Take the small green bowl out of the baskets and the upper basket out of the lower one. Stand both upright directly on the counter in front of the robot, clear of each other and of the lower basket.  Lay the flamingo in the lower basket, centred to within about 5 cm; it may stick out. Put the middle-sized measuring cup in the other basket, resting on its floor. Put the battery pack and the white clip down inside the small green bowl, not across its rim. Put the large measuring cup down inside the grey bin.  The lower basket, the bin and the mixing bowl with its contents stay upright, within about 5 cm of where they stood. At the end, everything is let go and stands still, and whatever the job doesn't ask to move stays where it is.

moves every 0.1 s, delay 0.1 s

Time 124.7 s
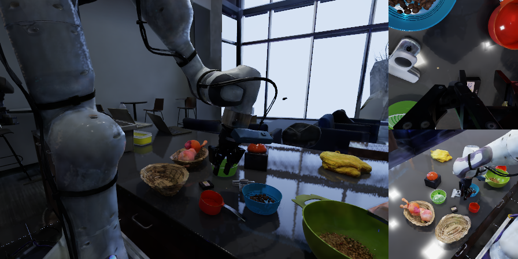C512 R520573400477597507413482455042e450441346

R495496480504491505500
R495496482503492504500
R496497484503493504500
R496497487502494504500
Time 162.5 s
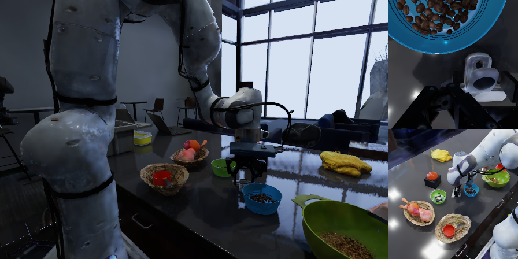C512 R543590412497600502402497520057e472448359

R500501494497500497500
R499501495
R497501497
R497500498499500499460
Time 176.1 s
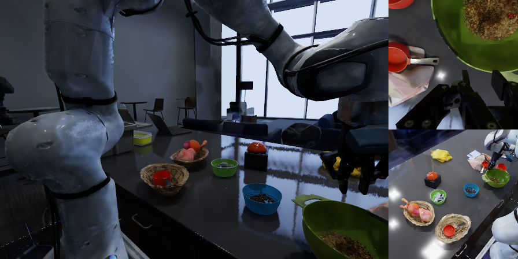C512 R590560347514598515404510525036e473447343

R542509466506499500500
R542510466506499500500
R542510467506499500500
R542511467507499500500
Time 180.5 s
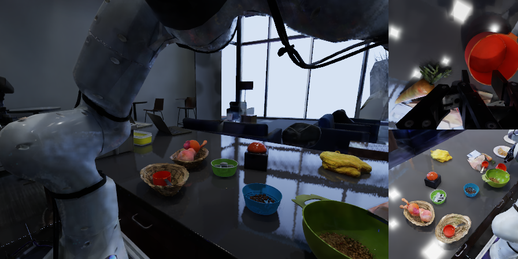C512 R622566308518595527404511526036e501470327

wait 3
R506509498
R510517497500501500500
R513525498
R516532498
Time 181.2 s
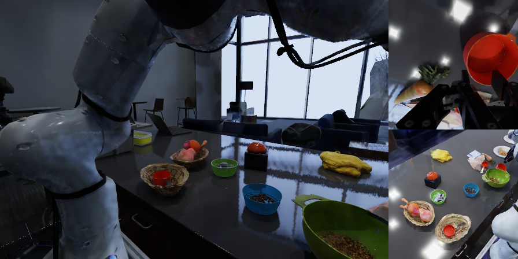C512 R622567308517595527404510526036e502471327

R518536500
R519536503
R520531504
R520526503
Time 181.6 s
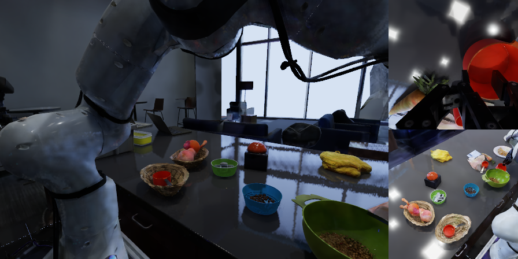C512 R622576309517595527404509527036e504474327

R519518501
R517511500
R516507499
R515505499
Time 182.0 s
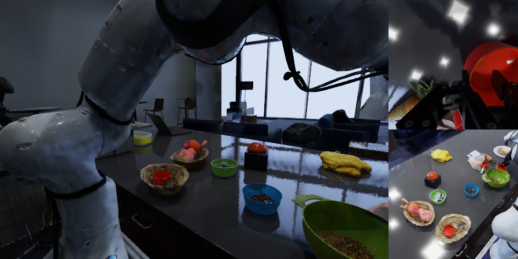C512 R623580310517595527404509527036e506476327

R515505499
R515506499
R514506499500500498464
R511504499500500499464
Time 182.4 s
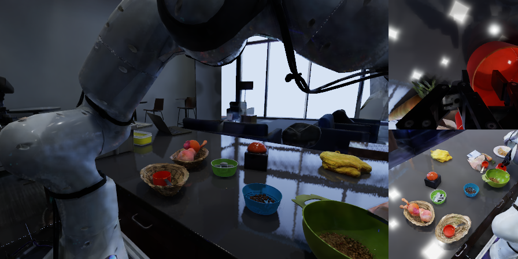C512 R625580310517595527404510527036e506477327

R508502498500500499465
R504499499500500500480
R500497499500500500495
R498496500
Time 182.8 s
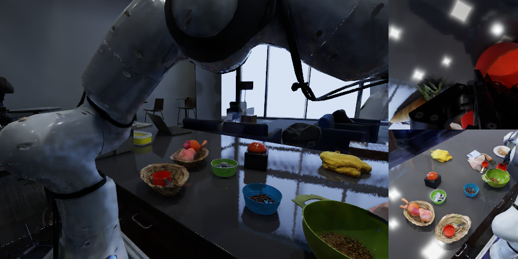C512 R628582309518595527404511527004e508480326

R496497500
R496497500
R496498501
R496498501
R496498501
R496498501
R496489501
R496479500
R497468500
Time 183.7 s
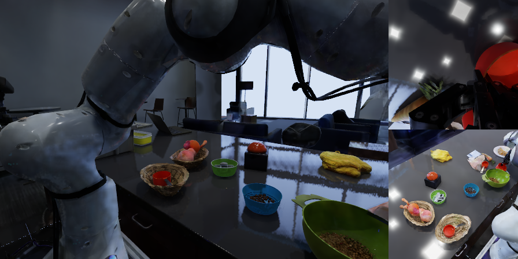C512 R628581310518595527404511527004e508479326

R497459499
R497460497
R496463496
R496476494
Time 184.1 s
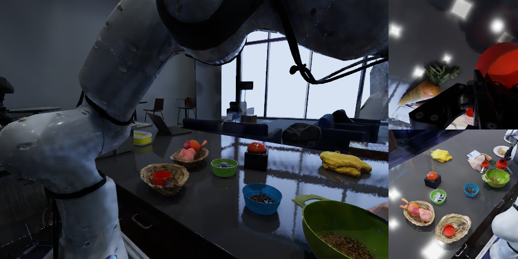C512 R628570311519594528404511527004e506476327

R496486494
R497496493
R497500493
R497502493
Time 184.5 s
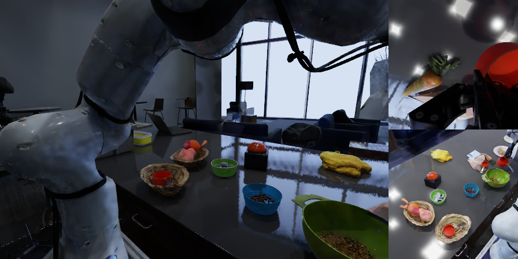C512 R628565311519594529404511527004e504474327

R498502493
R498502493
R498502493
R498502494
R499501495
R500501497
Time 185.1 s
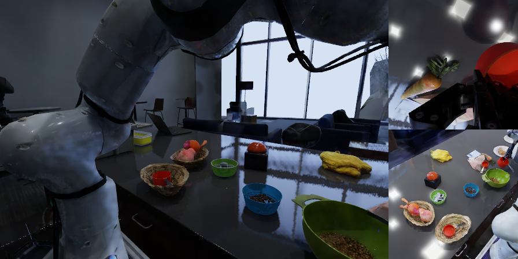C512 R627565310518594528404511527004e504474327

hold
hold
hold
hold
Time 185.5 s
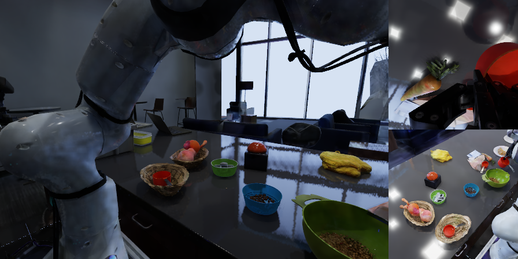C512 R627565309518595527404511527004e504473327

hold
R497492504
R493484507500501501497
R486472514501502501497
R479461520501502502497
R470461528500503502497
R462466533500503503497
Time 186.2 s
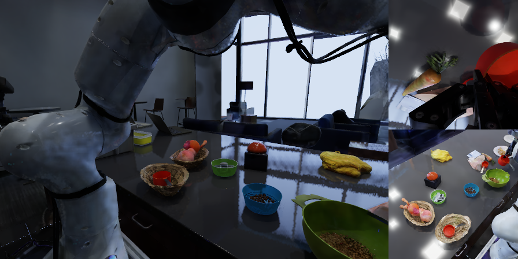C512 R626558311517595527405509529004e502471328

R454478538500503503497
R449487540500503503497
R448493539500503502497
R449495537499503501497
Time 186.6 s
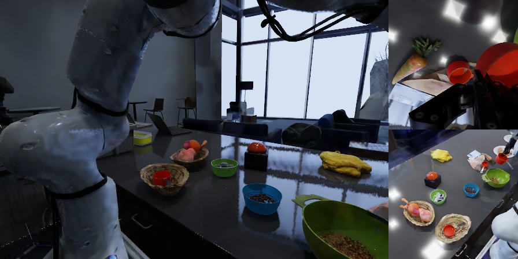C512 R617551321515595528405506531004e494462332

R449496536499503501497
R450496536499503500497
R450496536499503500497
R450496537499504500497
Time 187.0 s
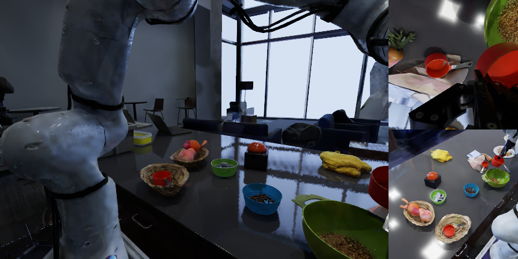C512 R606549331512595528406502533004e485454337

R451496537499504500497
R451495537499504500497
R451495536499503500497
R451495535499503499497
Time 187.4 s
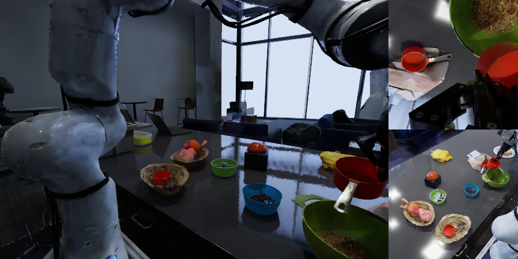C512 R595548341510596528407500536004e475448340

R451495534499503499497
R451496534499504499497
R452496534499504499497
R452496534499504499497
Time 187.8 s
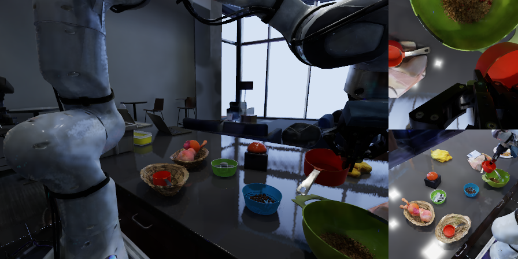C512 R583546351509596528408497539004e465444343

R452496534499503499497
R452496533499503499497
R453496532499503499497
R453496532499504499497
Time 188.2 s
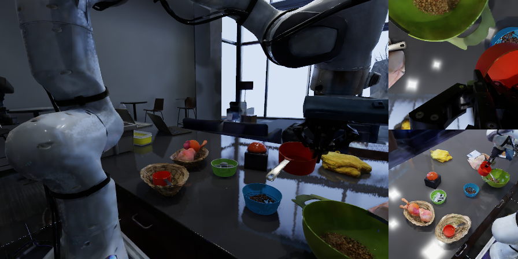C512 R572545361507596528409495541004e455442345

R454496532499504498497
R453496532499504498497
R453497532499504498497
R453497531500504498497
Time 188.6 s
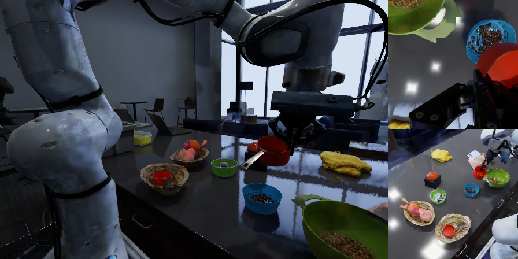C512 R561544371505596527410493544004e445441346

R454497531500504498497
R454496532500504498497
R454496532501504498497
R454496533501504499497
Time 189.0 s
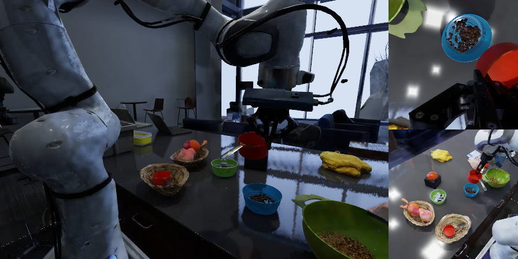C512 R550542381504597525412492546004e435441347

R453496533502504499497
R453496534503504499497
R452496534504504500497
R452496535504504500497
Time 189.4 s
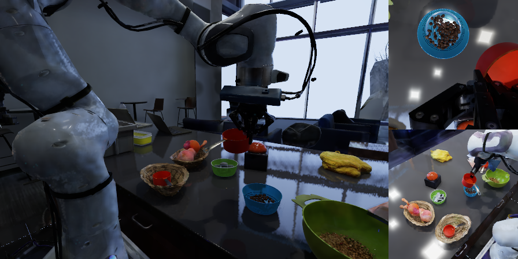C512 R539541390504597523413492549004e426442346

R452496534504504500497
R452496534504504500497
R452496533504505500497
R453496532504505500497
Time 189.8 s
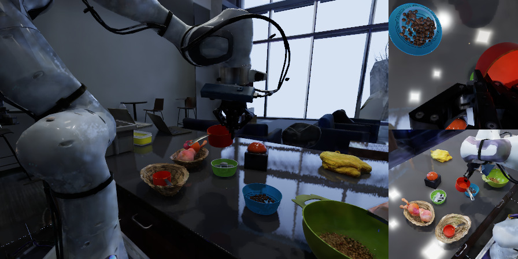C512 R528540401503597523414491551004e417444345

R453497532504504500497
R454497532504504501497
R454497531504504501497
R455497531504504501497
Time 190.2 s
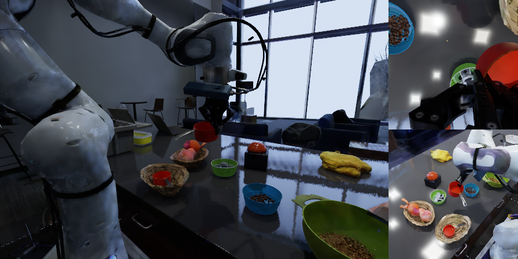C512 R516538411502597523416489553004e411446343

R456497531504505501497
R456497530504505501497
R456497530504505501497
R456497530504504501497
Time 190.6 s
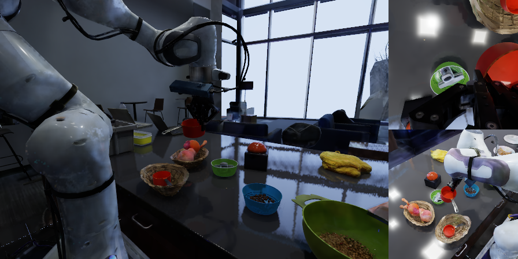C512 R505537421500597522418488556004e406448341

R457496530504504501497
R458496530505504501497
R458494531505504501497
R459493532505504501497
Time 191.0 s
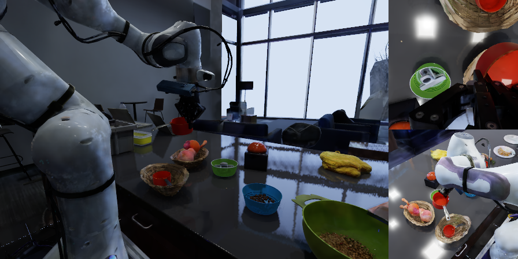C512 R493537430500598522420486559004e403450339

R460492532504504502497
R460492533504504502497
R461493533504504502497
R461493533504504503497
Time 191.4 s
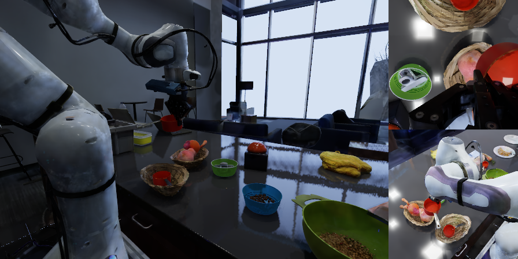C512 R482535440499597522422486561004e401451338

R460494533504504503497
R461494534504504504497
R461494535504504504497
R461495536504504505497
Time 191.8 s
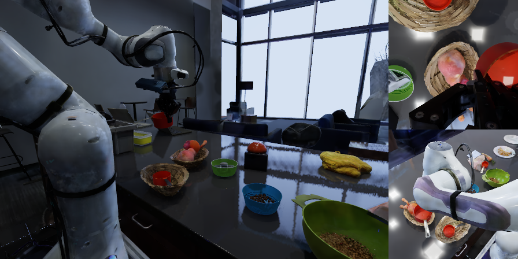C512 R471533449500597522424485563004e400451338

R461496537504503505497
R461497538504503506497
R461497539503503507497
R462498540503503507497
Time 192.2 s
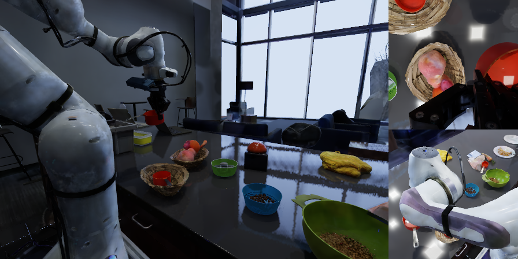C512 R459532457500597523426485566004e399452339

R462498541504503507497
R463498541504503507497
R465497542504504507497
R467497542504504506497
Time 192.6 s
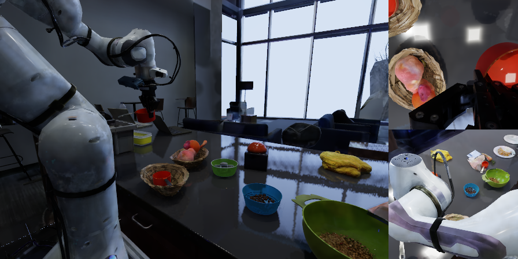C512 R447531466498597523428483567004e401450342

R468497543503504506497
R469497543503504506497
R469496543503503505497
R470496542502503505497
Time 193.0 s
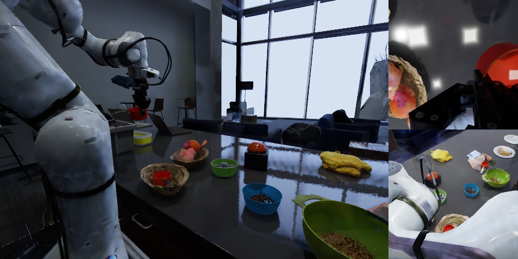C512 R435529477495597524431480570004e404449347

R470496541502503504497
R470496541502503504497
R470496542502503504497
R469496541502503504497
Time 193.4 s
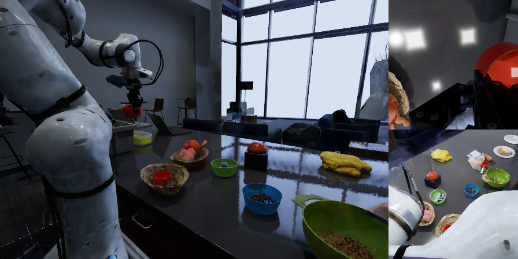C512 R424528486494597524434478572004e407449354

R469495540502503505497
R472494538502502505497
R476494533502502504497
R481495528502502503497
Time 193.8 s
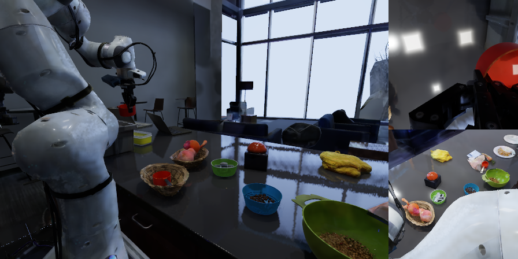C512 R414528497492597524437477574004e409449362

R487496519501501503497
R489498515
R491499512500501502497
R492500511
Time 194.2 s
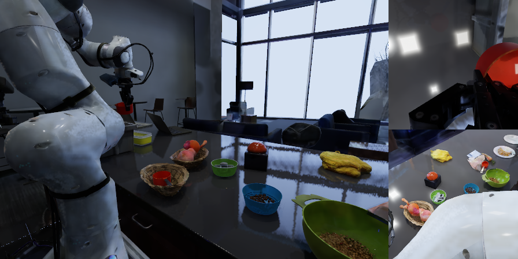C512 R409526503490596525438475574004e410450367

R493501510
R493502509
R495503509
R495504509501502501497
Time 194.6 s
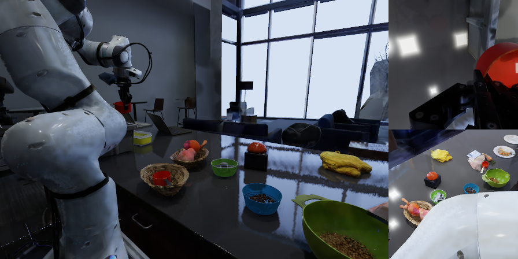C512 R406525504489596525438474574004e410451368

R495505510
R497506509
R498506508
R500506507
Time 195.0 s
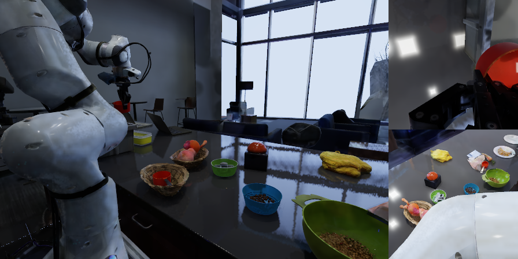C512 R405524505489596525438474574004e410451369

R501506506
R501506506
R501506506
R501505505
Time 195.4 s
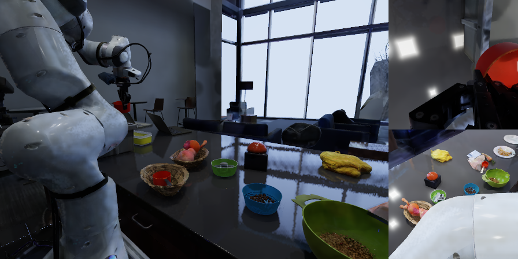C512 R405525506488596525439473575004e409451370

R501504504
R500501502
hold
R500498500
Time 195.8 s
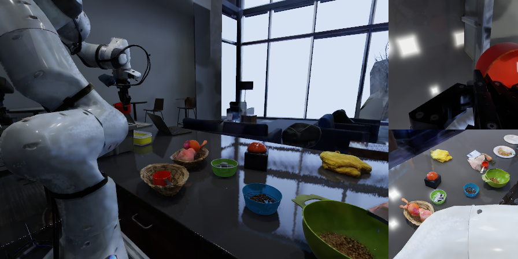C512 R405527507490596526440474575004e407453371

R501497499
R501498499
R500498498
R499498498
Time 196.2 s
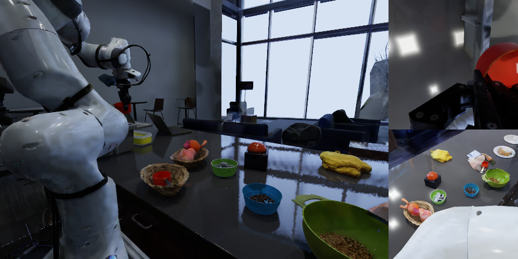C512 R405526508490596526439474575004e406453371

R499498498
R499499498
R499499498
R499499497
R499499497
R498499497
R498499497
R497500497
R498500498
R499501498
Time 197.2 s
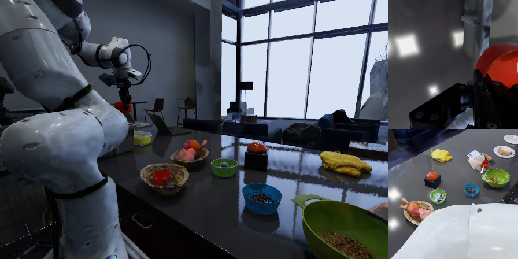C512 R405526507489596526439473575004e407453371

R500501498
R501502499
R501502499
R501502499
hold
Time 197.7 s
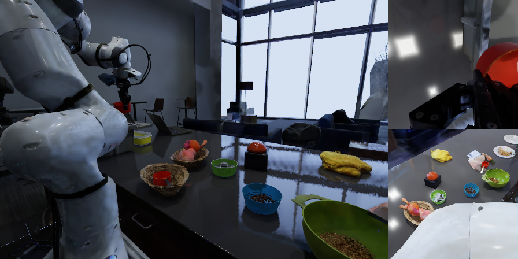C512 R404526507489596526439473575004e407453371

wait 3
R493502506
R484505512
R472508520
R464510528
